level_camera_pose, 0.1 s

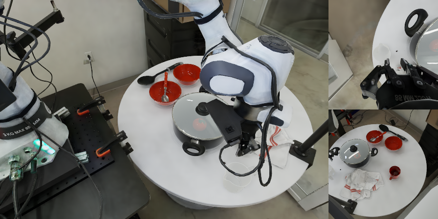R 211 525 299, 1 100 -9, -23 9 97, 40. Camera 690, -2 75 66, 100 3 0
R553631325501600491477509597040

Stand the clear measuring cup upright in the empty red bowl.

R554632325502600491478509597039
